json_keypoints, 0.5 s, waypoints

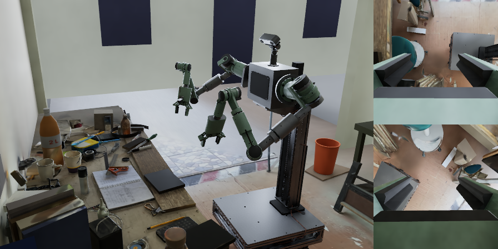R 484 -411 143, 20 13 -97, 54 -84 0, 75. L 504 150 150, 3 -38 -92, -100 -7 0, 75. Base. Head 0 45. Camera 1163 1675 870, -31 -89 -34, -95 33 0
{"right": {"points": [460.1, -426.5, 259.9, 458.4, -370.6, 143.5, 509.7, -451.0, 143.2]}, "left": {"points": [500.5, 195.5, 260.8, 456.3, 146.8, 149.7, 551.5, 153.2, 150.0]}, "base": [0.0, 0.0, 0.000], "head": [0.000, 0.783]}

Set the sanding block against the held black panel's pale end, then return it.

{"right": {"points": [460.0, -426.5, 259.8, 458.3, -370.6, 143.4, 509.6, -451.1, 143.1]}, "left": {"points": [500.7, 195.2, 260.7, 456.3, 146.6, 149.6, 551.5, 152.9, 149.8]}, "base": [24.3, 6.0, 0.009]}
